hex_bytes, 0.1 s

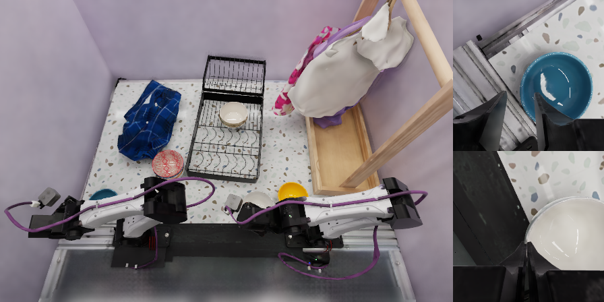R 80 862 214, -45 84 30, 40 -11 91, 3. L -488 859 237, -51 70 50, 57 -16 81, 34. Camera 944, 0 87 49, 100 0 0

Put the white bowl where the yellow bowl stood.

85489877380680B809FFF800800800800800800989
